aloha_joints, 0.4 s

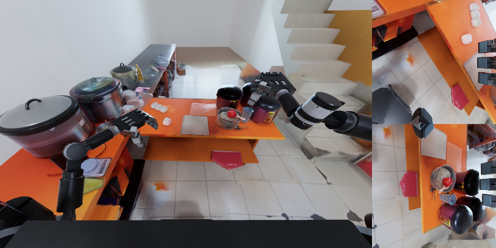R joints 2 26 0 -120 -5 80 79, 650 -377 513, 16 5 -99, -72 69 -8, 114, tips -112 -40 144, -161 -173 131, -135 -195 131, -110 -215 122. L joints -82 -68 -124 129 -64 -56 -142, 519 236 346, -4 3 -100, 100 5 -4, 114, tips -112 41 144, -161 174 130, -136 197 130, -109 215 122. Torso joints 205. Base. Camera 37 1 874, 75 0 -66, 0 -100 0
[-1.439, -1.182, -2.164, 2.249, -1.119, -0.981, -2.472, 1.00, -0.112, 0.041, 0.144, -0.161, 0.174, 0.130, -0.136, 0.197, 0.130, -0.109, 0.215, 0.122, 0.040, 0.457, 0.005, -2.096, -0.093, 1.393, 1.378, 1.00, -0.112, -0.040, 0.144, -0.161, -0.173, 0.131, -0.135, -0.195, 0.131, -0.110, -0.215, 0.122, 0.205, 0.000, 0.000, 0.000]

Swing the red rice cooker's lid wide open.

[-1.439, -1.182, -2.164, 2.249, -1.119, -0.981, -2.472, 1.00, -0.112, 0.041, 0.144, -0.161, 0.174, 0.130, -0.135, 0.196, 0.130, -0.109, 0.215, 0.122, 0.041, 0.457, 0.004, -2.096, -0.092, 1.393, 1.378, 1.00, -0.112, -0.040, 0.144, -0.161, -0.173, 0.131, -0.136, -0.195, 0.131, -0.110, -0.215, 0.122, 0.177, 0.000, 0.000, 0.000]
